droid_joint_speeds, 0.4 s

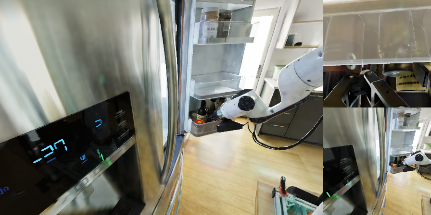R joints -31 0 -13 -132 -112 179 112, 492 -359 140, 53 -53 -66, 71 70 0, 59. Camera 322 455 607, 52 -74 -43, -82 -57 -3

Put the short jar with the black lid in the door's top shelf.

[0.00, 0.00, 0.00, 0.00, 0.00, 0.00, 0.00, 0.33]
